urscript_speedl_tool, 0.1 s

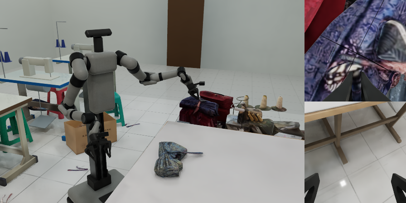R -266 772 1254, 42 64 -64, -73 -18 -66, 89. L 356 705 2008, 52 85 -12, -24 1 -97, 10. Base. Camera 922, 0 34 94, 100 0 0

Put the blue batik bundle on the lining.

speedl(in_tool([0.000, 0.000, 0.000, 0.00, 0.00, 0.00]), a=5) # right
rq_move(3) # right
speedl(in_tool([-0.005, 0.002, -0.096, -0.04, 0.12, 0.05]), a=5) # left
rq_move(255) # left
set_base([0.000, 0.000, 0.00])
